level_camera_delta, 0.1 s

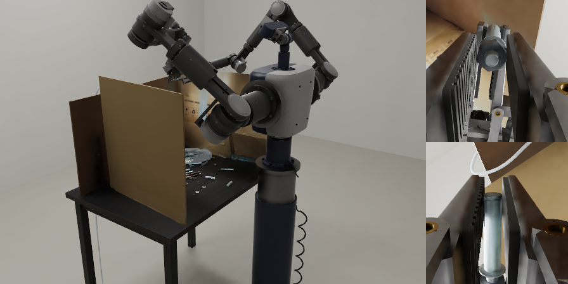R -202 394 1952, -90 23 -37, 38 82 -42, 10. L -194 359 1891, -26 53 81, -51 -78 36, 16. Camera 870, 0 34 94, 100 0 0

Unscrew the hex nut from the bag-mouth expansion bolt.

R500500500500500500490 L500500500513474461495
